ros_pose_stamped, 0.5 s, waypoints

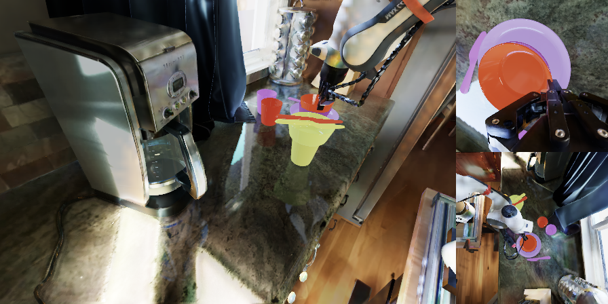R 495 -228 78, 13 -20 -97, -55 80 -23, 2. Camera 267 534 420, 52 -60 -61, -75 -66 2
pose: {position: {x: 0.4946, y: -0.2279, z: 0.0783}, orientation: {x: -0.296, y: 0.948, z: -0.114, w: 0.031}}
gripper: {position: 0.0022}

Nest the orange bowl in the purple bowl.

pose: {position: {x: 0.4948, y: -0.2316, z: 0.0665}, orientation: {x: -0.293, y: 0.948, z: -0.121, w: 0.038}}
gripper: {position: 0.0001}
